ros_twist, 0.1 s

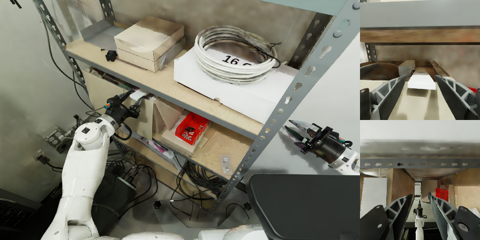R 403 -243 271, 75 67 0, 0 0 -100, 34. L 567 353 264, 88 -48 -2, -48 -88 1, 60. Camera 21 159 800, 61 1 -79, 1 -100 0

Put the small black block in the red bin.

right_twist: {linear: {x: 0.000, y: 0.000, z: 0.000}, angular: {x: 0.00, y: 0.00, z: 0.00}}
right_gripper: {position: 0.035}
left_twist: {linear: {x: 0.000, y: 0.000, z: 0.000}, angular: {x: 0.00, y: 0.00, z: 0.00}}
left_gripper: {position: 0.064}
